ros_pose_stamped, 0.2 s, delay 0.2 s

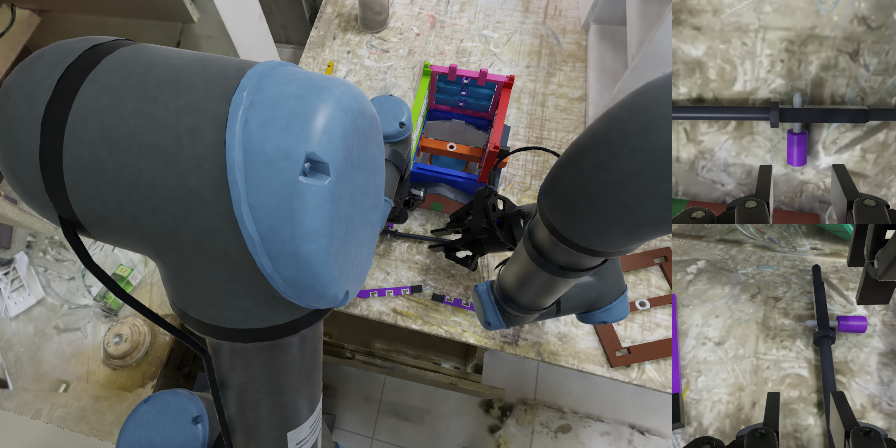R 420 -11 59, -2 76 -65, 100 3 0, 27. L 465 90 67, 0 -1 -100, -4 100 -1, 32. Camera 91 7 885, 36 21 -91, 23 -96 -13
right_pose: {position: {x: 0.4197, y: -0.0112, z: 0.0587}, orientation: {x: -0.633, y: -0.650, z: -0.293, w: 0.302}}
right_gripper: {position: 0.0272}
left_pose: {position: {x: 0.4647, y: 0.0904, z: 0.0666}, orientation: {x: 0.022, y: -1.000, z: 0.003, w: 0.000}}
left_gripper: {position: 0.0322}

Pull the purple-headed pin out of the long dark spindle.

right_pose: {position: {x: 0.4197, y: -0.0111, z: 0.0587}, orientation: {x: -0.634, y: -0.649, z: -0.293, w: 0.302}}
right_gripper: {position: 0.0267}
left_pose: {position: {x: 0.4642, y: 0.0898, z: 0.0507}, orientation: {x: 0.019, y: -1.000, z: 0.003, w: 0.000}}
left_gripper: {position: 0.0324}
